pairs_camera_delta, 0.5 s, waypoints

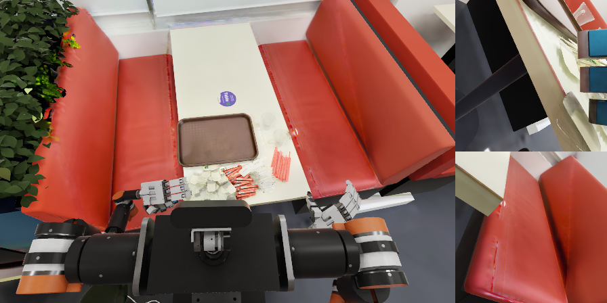R 433 201 1137, -2 -37 93, -100 4 -1, 142, tips -102 -34 149, -164 -200 127, -135 -219 125, -105 -237 123. L -233 215 1197, 46 -2 89, 68 -63 -37, 51, tips -103 61 138, -111 135 142, -76 137 136, -46 146 129. Camera 1142, 2 -50 -87

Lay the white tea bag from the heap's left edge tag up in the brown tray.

L: position x=+27 y=-7 z=-6 rotation rx=-0.9 ry=+1.8 rz=+7.1 grip=-34 thumb thumb_x=+2 thumb_y=+10 thumb_z=-6 index index_x=+17 index_y=-27 index_z=-11 middle middle_x=+15 middle_y=-26 middle_z=-16 ring ring_x=+12 ring_y=-24 ring_z=-18
